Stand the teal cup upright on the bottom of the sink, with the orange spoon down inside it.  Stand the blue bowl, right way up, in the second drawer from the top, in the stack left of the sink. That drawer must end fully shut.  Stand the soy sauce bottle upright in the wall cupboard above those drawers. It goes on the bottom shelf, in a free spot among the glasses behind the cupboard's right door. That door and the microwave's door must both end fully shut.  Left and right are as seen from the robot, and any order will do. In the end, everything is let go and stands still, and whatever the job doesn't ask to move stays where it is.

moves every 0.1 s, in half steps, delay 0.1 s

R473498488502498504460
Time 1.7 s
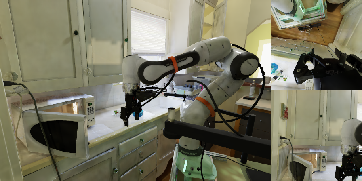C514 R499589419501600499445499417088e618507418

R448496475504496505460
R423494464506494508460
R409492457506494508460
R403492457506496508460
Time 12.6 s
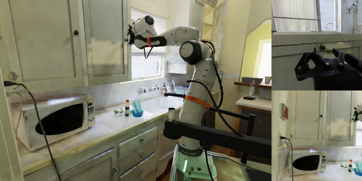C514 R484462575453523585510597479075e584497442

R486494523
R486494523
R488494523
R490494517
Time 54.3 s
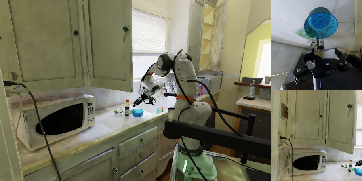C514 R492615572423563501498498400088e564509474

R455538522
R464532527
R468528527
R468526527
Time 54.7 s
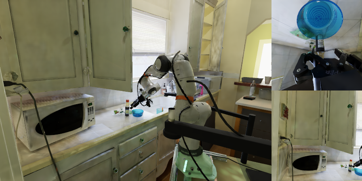C514 R487619571423564500498498400088e561511476

R467526525
R469528524
R469528524
R471528524
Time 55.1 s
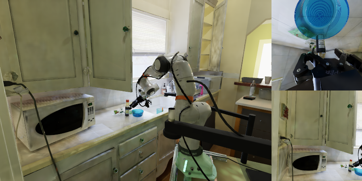C514 R484621572423564500498498400088e560512477

R473526523
R477522523
R481518521506502498500
R485516522506502498500
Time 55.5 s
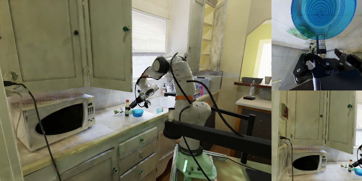C514 R482623572423564500498497400088e558513478

R487516521
R486516519
R486516519
R487514516
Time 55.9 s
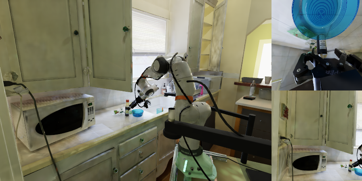C514 R481623573423564501497498400088e558513479

R490512513
R495506509
R500502504
hold
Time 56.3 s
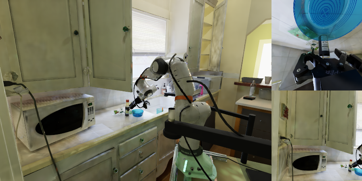C514 R479625575424565502497500400088e557515480

R504496498
R503496497
R503496497
R503496497
R503496497
R503496497
R503496497
R503496497
R503496497
R503496497
R503498497
R505500496
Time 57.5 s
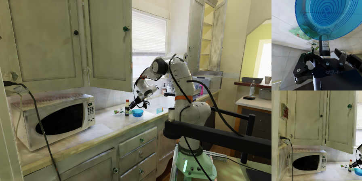C514 R479625575424564503497500400088e557515480

R505500496
R502500495
R500500496
hold
hold
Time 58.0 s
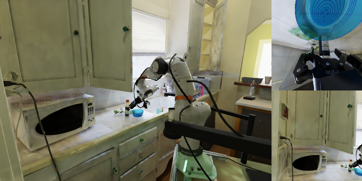C514 R480625575424565503497500400088e557515480

hold
hold
R499500498500498500460
R499500498500498500460
R499500498500498500460
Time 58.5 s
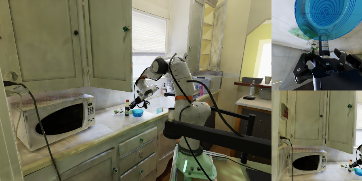C514 R480625575424565503497500400086e557515480

R499500498500498500460
R499500498500498500460
R499500498500498500460
R499500498500498500460
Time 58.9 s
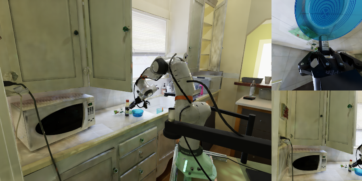C514 R480625575424565503497500400046e557515480

R500500500500500500460
R500500500500500500460
R500500500500500500460
hold
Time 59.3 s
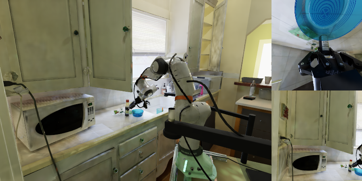C514 R480625575424565503497500400044e557514479

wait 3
R494468496
R491436493
R483400481497506499490
R478370468495514498490
R473356448491524495490
R473354433492534491490
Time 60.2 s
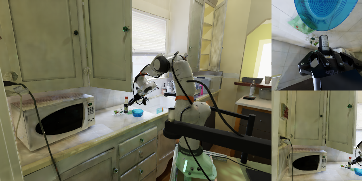C514 R477616573424565502497500400044e558512476

R477354427491540489490
R479354426491542489490
R487350436494540492490
R493346449497540497490
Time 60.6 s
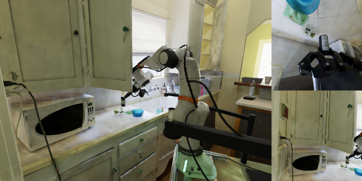C514 R471593562429569511481496402044e564502458

R501342467500536500490
R506340478503534503490
R508338488504532505490
R506338493505532507490
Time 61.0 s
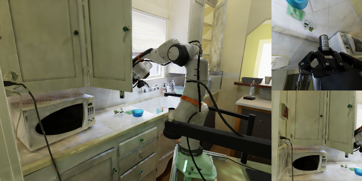C514 R470571556432570520468497405044e572497445

R505336496508532508490
R501334497508532509490
R494330502508530509490
R490326507508530509490
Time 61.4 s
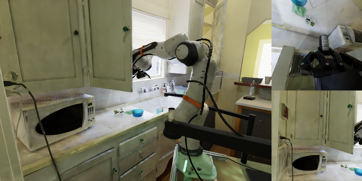C514 R471549553434569530457499409044e578496436

R478368514506524508490
R471412519501518508490
R467450523498512505490
R468468527498510505490
